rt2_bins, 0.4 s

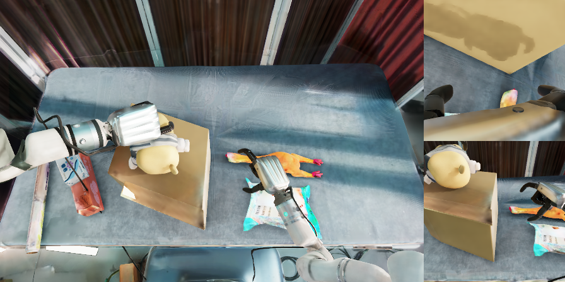R 466 -113 116, 28 71 -64, 86 10 50, 105, tips -1 68 139, -7 160 142, -16 79 91, -33 80 78, -49 79 65. L 523 145 299, 44 9 -89, 25 -97 3, 104, tips -9 66 144, -5 158 149, 11 78 90, 26 80 78, 42 87 67. Camera 180 -25 856, 47 1 -88, -3 -100 -2

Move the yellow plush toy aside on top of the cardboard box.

0 128 128 128 128 128 128 0 128 128 128 128 128 128 128 128 128 128 128 128 128 128 128 129 126 120 130 126 128 0 128 128 128 128 128 128 128 128 128 128 128 128 128 128 128
